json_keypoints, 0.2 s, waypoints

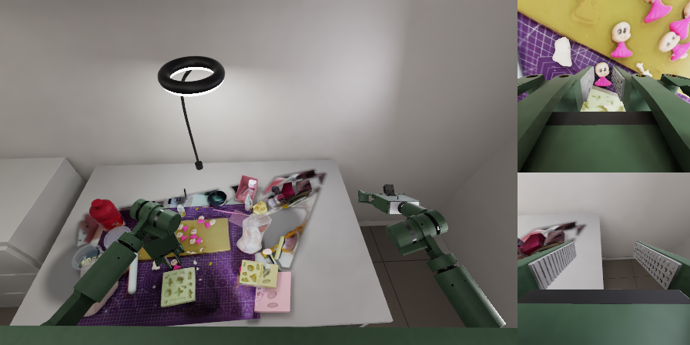R 671 -429 174, 75 -2 -66, -2 -100 2, 85. L 470 300 18, 0 0 -100, 54 -84 0, 30. Base. Camera 114 -2 905, 67 -1 -74, 0 -100 1
{"right": {"points": [581.5, -425.8, 253.4, 672.3, -376.2, 173.0, 670.4, -481.3, 174.7]}, "left": {"points": [469.9, 300.2, 138.2, 483.0, 279.0, 18.2, 456.5, 320.8, 18.1]}, "base": [0.0, 0.0, 0.000]}

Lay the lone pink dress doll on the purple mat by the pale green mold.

{"right": {"points": [581.5, -425.9, 253.5, 672.2, -376.3, 173.1, 670.3, -481.4, 174.8]}, "left": {"points": [469.7, 300.2, 135.1, 483.4, 278.0, 15.2, 455.7, 321.7, 15.0]}, "base": [-0.2, 0.2, 0.000]}
